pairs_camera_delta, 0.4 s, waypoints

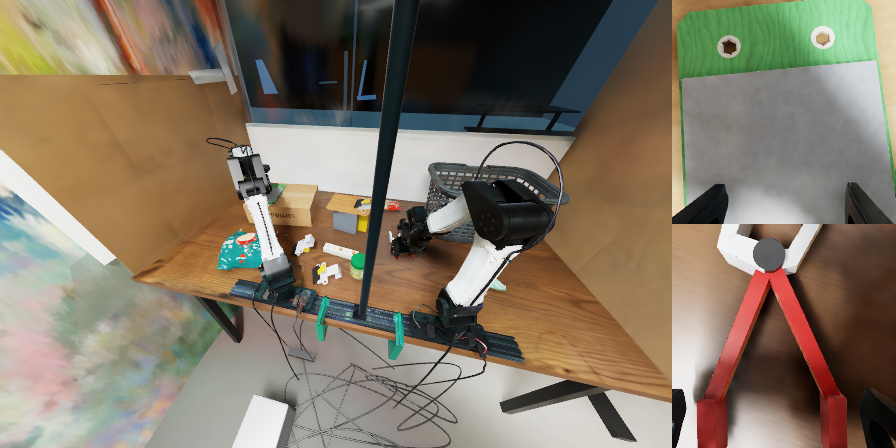R 285 114 807, -4 41 91, 99 -7 7, 91. L -363 -174 965, 10 37 92, 98 13 -16, 61. Camera 621, 0 -78 -63

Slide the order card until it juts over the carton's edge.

R: position x=-4 y=-35 z=-24 rotation rx=-0.1 ry=-0.2 rz=-0.5 grip=+1 | L: position x=+2 y=+15 z=+9 rotation rx=-0.4 ry=+0.2 rz=-0.3 grip=-1
